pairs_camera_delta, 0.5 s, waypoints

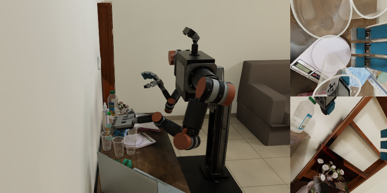R 0 -107 2374, -91 41 4, 12 36 -92, 141, tips -102 -34 150, -164 -200 127, -135 -219 125, -105 -237 123. L -123 227 1798, 24 76 60, -91 39 -14, 16, tips -100 71 132, -88 98 124, -62 113 122, -34 123 112. Camera 936, 0 -94 -34

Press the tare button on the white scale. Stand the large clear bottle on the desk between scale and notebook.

R: position x=-4 y=+1 z=-3 rotation rx=+0.5 ry=+0.1 rz=-1.1 grip=-7 thumb thumb_x=+0 thumb_y=-2 thumb_z=-1 index index_x=+4 index_y=+6 index_z=+4 middle middle_x=+3 middle_y=+5 middle_z=+3 ring ring_x=+3 ring_y=+4 ring_z=+3 | L: position x=+0 y=-23 z=-9 rotation rx=+0.1 ry=-0.1 rz=-0.1 grip=+4 thumb thumb_x=+0 thumb_y=+0 thumb_z=+0 index index_x=+0 index_y=+0 index_z=+0 middle middle_x=+0 middle_y=+0 middle_z=+0 ring ring_x=+0 ring_y=+0 ring_z=+0
